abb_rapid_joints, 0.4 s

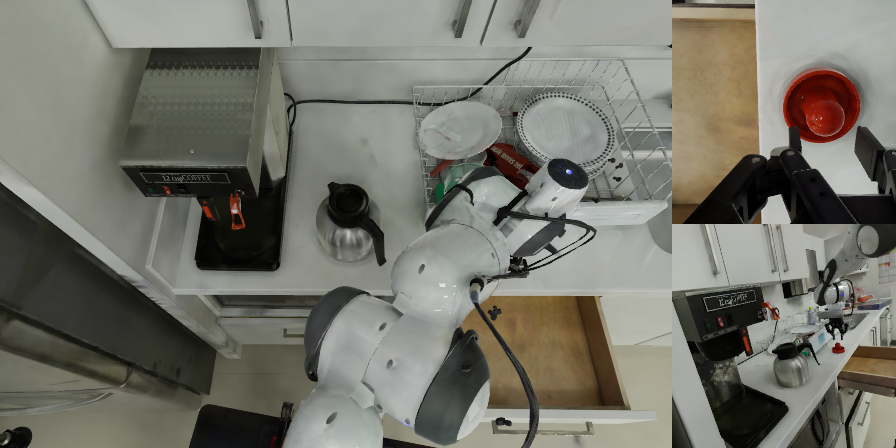R joints -6 42 -28 -89 21 127 39, 613 -343 84, 0 0 -100, 99 15 0, 46. Camera 168 -31 1023, 45 8 -89, 15 -99 -1
MoveAbsJ [-6.2,42.4,-28.5,-88.9,20.9,126.8,39.5], vmax, fine, tool0;
g_MoveTo 45.6;

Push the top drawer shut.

MoveAbsJ [-8.2,28.6,-28.1,-110.0,25.6,139.7,28.4], vmax, fine, tool0;
g_MoveTo 45.7;
